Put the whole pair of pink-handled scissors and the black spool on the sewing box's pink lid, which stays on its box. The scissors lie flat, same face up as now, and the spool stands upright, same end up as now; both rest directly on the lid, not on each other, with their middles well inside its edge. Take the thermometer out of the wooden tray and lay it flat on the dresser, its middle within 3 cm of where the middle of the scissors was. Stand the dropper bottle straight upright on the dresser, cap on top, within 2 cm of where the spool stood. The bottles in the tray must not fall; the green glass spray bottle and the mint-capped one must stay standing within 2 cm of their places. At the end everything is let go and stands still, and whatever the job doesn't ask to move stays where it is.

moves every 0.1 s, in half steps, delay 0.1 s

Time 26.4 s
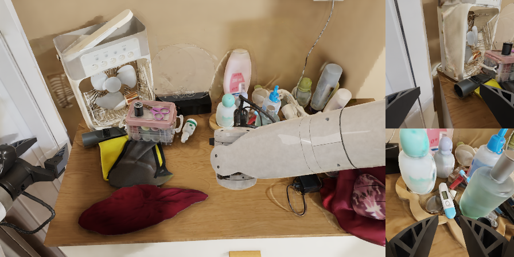C550 R535655371522567571598483485029e574560298 L417643357521528594597501478090e435668238

R501498503
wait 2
R500502507
R501506510
R502514513
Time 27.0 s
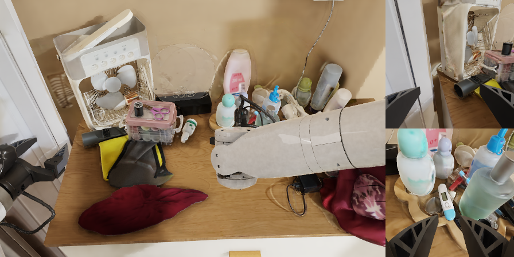C550 R535656372522566572598484485029e574561299 L417643357521528594597501478090e435668238

R502518517
R506522522
R507526525
R507524520
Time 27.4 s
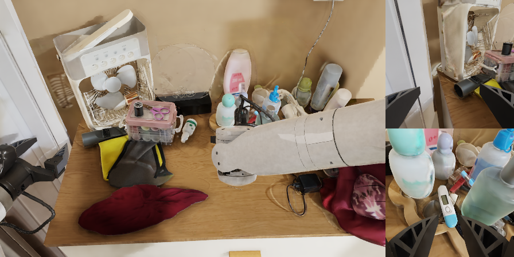C550 R536659376522566572598484485029e573563301 L417643357521528594597501478090e435668238

R504518516
R503512511
R501508505
R499504502500500500471
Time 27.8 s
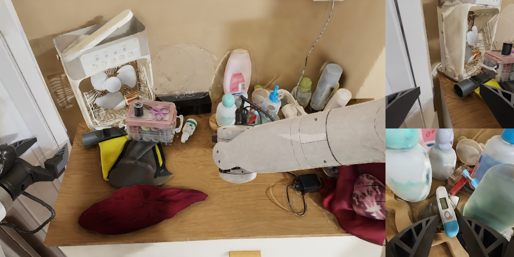C550 R537663379522566571598484485029e572566302 L417643357521528594597501478090e435668238

R499502502500500500471
R497500501500500500480
R498500499500500500480
R498500499500500500480
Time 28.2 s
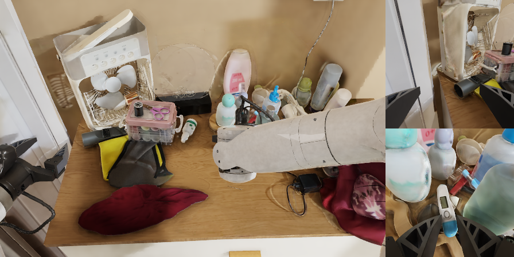C550 R537663379522566572597484485020e572566302 L417643357521528594597501478090e435668238

R495494493
R493488484
R488472472
R485462462
R486466469
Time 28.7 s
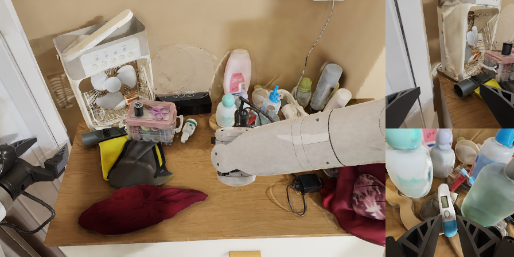C550 R535658374523566571597483485019e573563301 L417643357521528594597501478090e435668238

R491476479
R497488489
R498494496
hold
